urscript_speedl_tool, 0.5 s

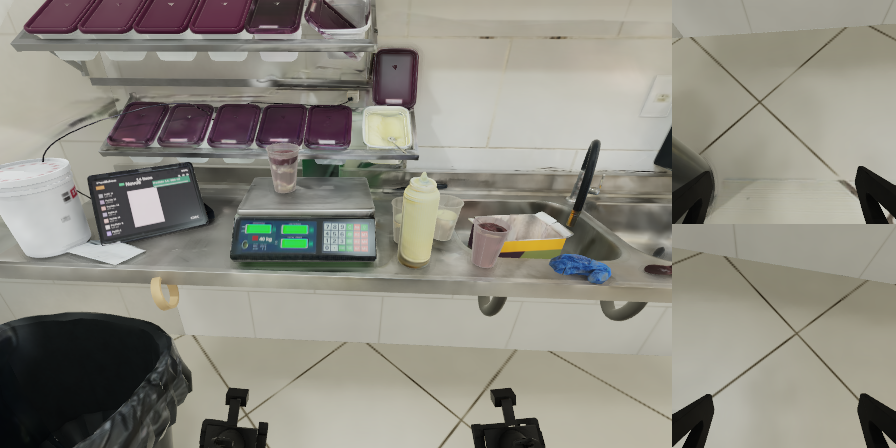R 365 763 433, 10 64 77, 99 -16 0, 89. L -215 769 437, -4 64 77, 99 10 -3, 89. Base. Camera 466, 0 48 88, 100 0 0

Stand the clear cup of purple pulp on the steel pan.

speedl(in_tool([0.000, 0.000, 0.000, 0.00, 0.00, 0.00]), a=5) # right
rq_move(2) # right
speedl(in_tool([0.000, 0.001, 0.000, 0.00, 0.00, 0.00]), a=5) # left
rq_move(2) # left
set_base([0.027, -0.009, 0.000])
